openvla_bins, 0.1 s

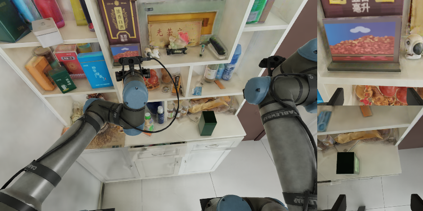R 434 -39 701, 2 34 94, 100 -1 -2, 88. L -121 -167 728, -17 -47 87, 98 -12 12, 87. Camera 972, -2 -64 -77

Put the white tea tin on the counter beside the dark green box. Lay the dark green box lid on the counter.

128 128 128 128 128 128 255 89 120 96 130 123 119 255
